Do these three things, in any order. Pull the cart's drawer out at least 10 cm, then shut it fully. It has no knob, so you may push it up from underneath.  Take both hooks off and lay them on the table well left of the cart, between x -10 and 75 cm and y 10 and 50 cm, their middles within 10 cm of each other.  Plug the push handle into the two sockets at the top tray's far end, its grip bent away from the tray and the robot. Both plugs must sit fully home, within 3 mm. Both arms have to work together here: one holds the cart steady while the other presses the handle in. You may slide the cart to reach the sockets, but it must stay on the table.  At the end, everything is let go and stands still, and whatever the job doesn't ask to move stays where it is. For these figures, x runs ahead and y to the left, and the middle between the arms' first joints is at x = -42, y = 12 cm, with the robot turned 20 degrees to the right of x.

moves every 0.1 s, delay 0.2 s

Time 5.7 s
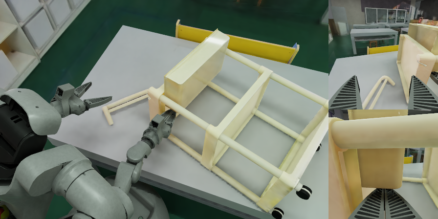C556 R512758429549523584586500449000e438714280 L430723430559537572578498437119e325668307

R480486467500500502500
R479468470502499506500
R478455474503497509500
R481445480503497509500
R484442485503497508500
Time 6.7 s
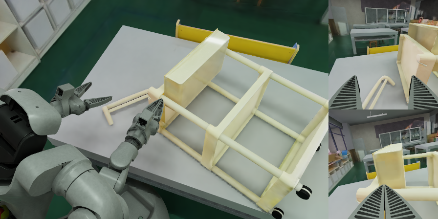C556 R498712415541518590588517457000e426705264 L430723430559537572578498437119e325668307

R533449529500504492500
R537468532497505492500
R537484532494505492500
R529504527492504495500
R523514521491503498500
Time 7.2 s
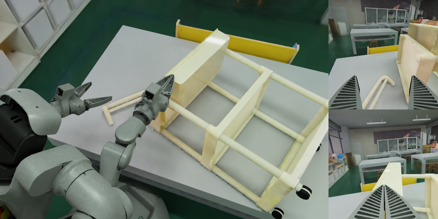C556 R510694427547514587588507452000e433712282 L430723430559537572578498437119e325668307

R515530510489502503500e517504526
R508538503489501506500e513502520
R505543499488501507500
R505544498487501507500
R503543499488501507500
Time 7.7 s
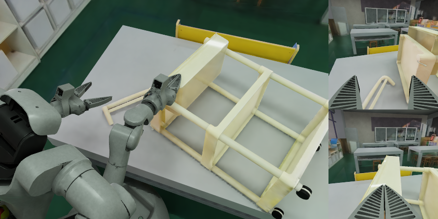C556 R516706434548530583587500450000e440714298 L430723430559537572578498437119e325668307

R502542500488501507500
R502532500492501505500
R502522500495500503500
R502516499497500502500e506503500
R502513499
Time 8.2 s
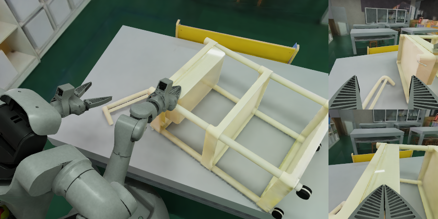C556 R517724434545548575586500449000e442712306 L430723430559537572578498437119e325668307

R504513497
R504512498
R504509498
R504506498
R504504498
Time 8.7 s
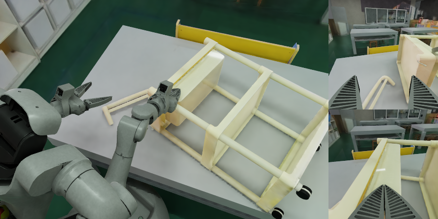C556 R516729434543550575587500450000e443713305 L430723430559537572578498437119e325668307

R503504498
R503504498
R503504498
R503503498
R503503498
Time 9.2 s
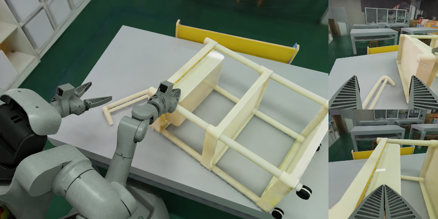C556 R516729434544550575586500450000e443713306 L430723430559537572578498437119e325669308

R503491499 L511501499501505500500
R504479500 L522503498502509501500
R511471519503503501540 L539506496504516501460
R517470537505505502540 L551507495506522501460
R525476553504506501540 L558507494507525501460
R529479563503506500529e519474555 L562506494507525501479
R530484567501507499520e534473555 L560506497507523501488
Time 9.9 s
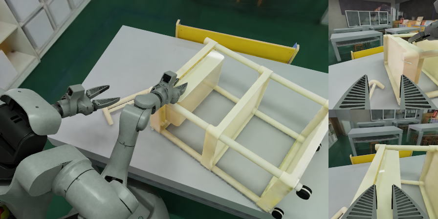C556 R522720446547549574584503445044e447707320 L450726428577534554556505417066e323682324

R532484567499507499509 L558507500507521501500
R534489563498506498500 L544505502505514500500
R533490561498505498500 L530503505503508500500
R526495545499504498500 L514502503501504500500
R521496530500503498500 L505500502
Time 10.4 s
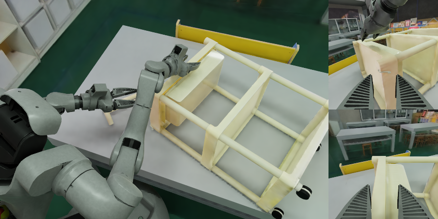C556 R535718474553551568578502437063e459695342 L472730427589531533531512406053e325697348

R510498515e516488510
R504496505e510496504
R505496500
R503498500
R502499500
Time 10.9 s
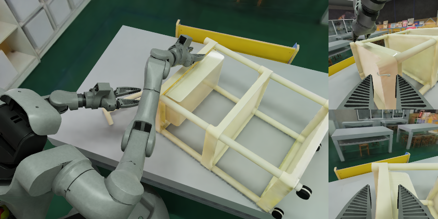C556 R541718485556550566576500435063e468686350 L475730427590531531528513405053e327699352

R502499500
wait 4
L507504504
L515507507
L518506509
L516505510
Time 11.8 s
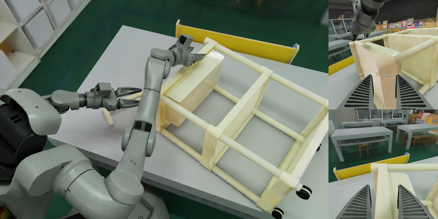C556 R542718485557550566576500435063e469686351 L476731428590531530528512405053e328700354

L512504508
L510503507
L506501504
L502500503
L500501502501499500495
